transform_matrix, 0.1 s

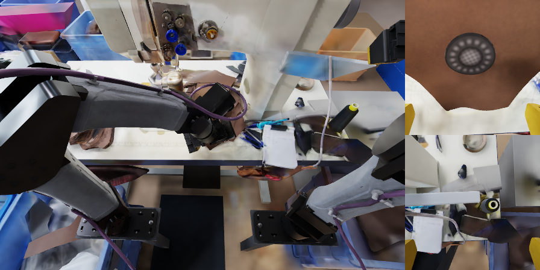R 274 -394 314, 50 0 -87, -1 -100 0, 93. L 243 -19 45, 34 -24 -91, 22 -92 32, 91. Camera -84 -1 553, 56 2 -83, 3 -100 -1
right matrix: 0.866 -0.009 0.500 0.274 -0.009 -1.000 -0.001 -0.394 0.500 -0.004 -0.866 0.314; gripper: 0.093
left matrix: 0.913 0.218 0.345 0.243 0.310 -0.921 -0.236 -0.019 0.266 0.322 -0.909 0.045; gripper: 0.091

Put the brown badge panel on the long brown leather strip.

right matrix: 0.866 -0.008 0.500 0.274 -0.009 -1.000 -0.001 -0.394 0.500 -0.004 -0.866 0.314
left matrix: 0.913 0.215 0.346 0.249 0.308 -0.920 -0.242 -0.022 0.266 0.328 -0.906 0.036; gripper: 0.092
